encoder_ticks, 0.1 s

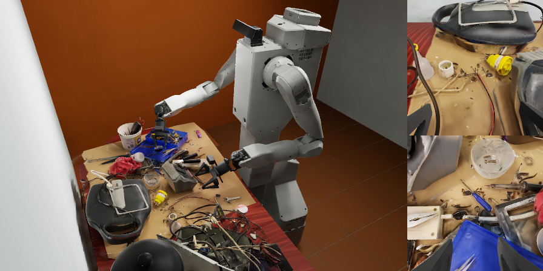R joints -17 -37 30 97 -3 -34 57, 564 -111 115, 22 66 -72, 95 -31 0, 45. L joints -30 3 3 -125 4 26 0, 451 251 137, 93 2 -35, 2 -100 1, 89. Camera 802 1265 1134, -28 -78 -56, -94 34 0
1852,1625,2390,3156,2016,1661,2693,45,1707,2078,2084,626,2097,2341,2046,89

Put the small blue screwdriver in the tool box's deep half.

1774,1631,2454,3108,2048,1686,2757,40,1707,2078,2084,626,2097,2341,2046,89
